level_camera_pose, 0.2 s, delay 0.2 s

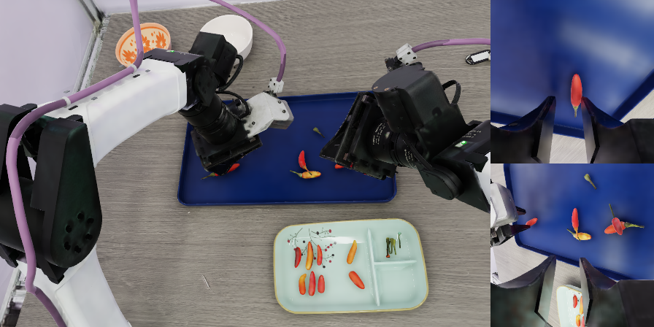R 15 609 327, -49 65 59, 75 65 -9, 27. L -180 677 371, 16 99 5, 30 0 -95, 31. Camera 704, -18 87 46, 98 20 0
R504652332451565559575565491027 L455669343516599505530500405031

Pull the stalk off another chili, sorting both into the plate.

R504652332451565559575565491028 L456671341515599504529499404031
